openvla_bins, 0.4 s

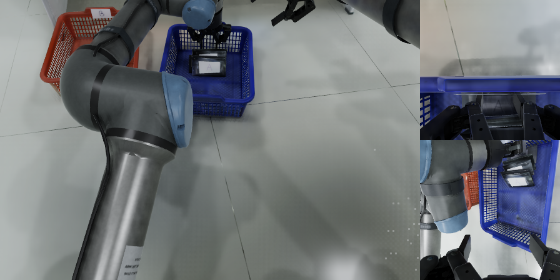R 128 -312 762, -72 39 58, 70 45 56, 78. L -3 -319 1065, -1 41 91, 100 5 -1, 44. Camera 703, 2 -60 -80

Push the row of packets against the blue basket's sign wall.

128 128 128 128 128 128 226 128 129 127 128 128 128 129
